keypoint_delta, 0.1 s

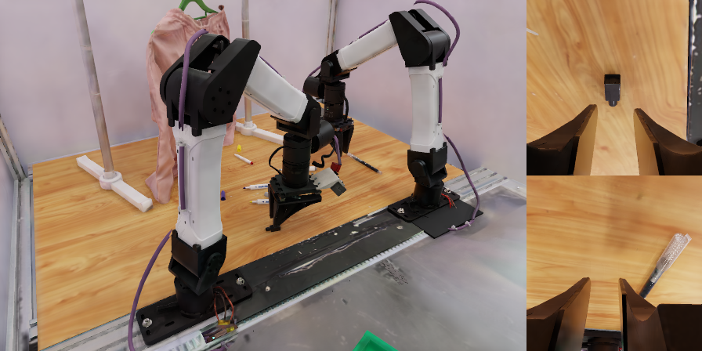R 231 486 941, 3 100 -4, 74 0 67, 25. L 31 492 628, -1 100 0, 24 0 -97, 31. Camera 532, 0 52 85, 100 0 0

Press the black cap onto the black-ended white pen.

R465488481494500501494500514 L503515503501499494499500503
